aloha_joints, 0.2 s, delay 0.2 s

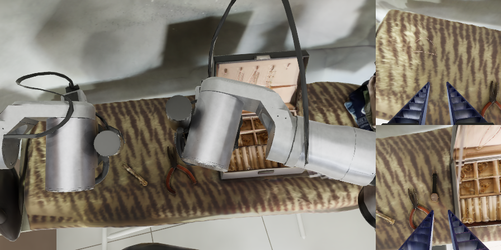R joints -88 -35 70 -99 -69 84 -14, 401 -8 93, 30 6 -95, 15 -99 -1, 27. L joints -71 70 -67 -129 60 89 -17, 366 227 93, 36 20 -91, 47 -88 -1, 32. Camera 139 -8 781, 41 6 -91, 15 -99 0
[-1.237, 1.220, -1.169, -2.243, 1.045, 1.552, -0.294, 0.31, -1.530, -0.617, 1.223, -1.726, -1.200, 1.461, -0.246, 0.26]

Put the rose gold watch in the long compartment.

[-1.237, 1.220, -1.169, -2.243, 1.045, 1.552, -0.294, 0.31, -1.501, -0.532, 1.229, -1.643, -1.158, 1.472, -0.250, 0.27]
